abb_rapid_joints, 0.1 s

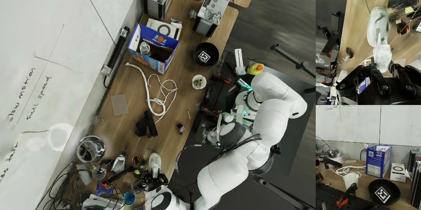R joints 74 53 -10 -65 -15 96 137, 343 579 241, 20 -46 -87, 92 40 0, 34. Camera 441 323 1407, 3 -7 -100, -91 -41 0
MoveAbsJ [73.8,53.2,-10.2,-65.4,-14.9,96.2,137.0], vmax, fine, tool0;
g_MoveTo 34.3;

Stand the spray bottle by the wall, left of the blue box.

MoveAbsJ [73.4,50.6,-10.4,-64.9,-15.3,93.5,135.4], vmax, fine, tool0;
g_MoveTo 0.1;
